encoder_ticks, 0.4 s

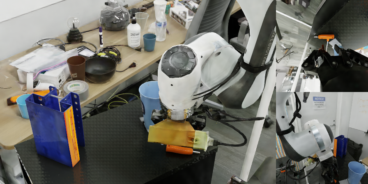R joints -17 13 1 -149 -96 161 136, 417 -114 69, 21 -37 -90, 86 50 0, 49. Camera 1 507 727, 55 -60 -58, -74 -67 0
1858,2199,2062,354,960,3881,3598,49

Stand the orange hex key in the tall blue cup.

1852,2321,2054,439,870,3888,3686,49
